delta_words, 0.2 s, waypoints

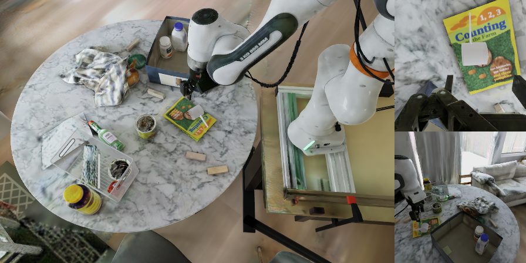R 5 836 576, -5 100 -3, -85 -6 -52, 75. Camera 992, 0 89 45, 100 0 0

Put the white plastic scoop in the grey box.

R left 7 down 15 near 3 cw 1 tipleft 1 close 1
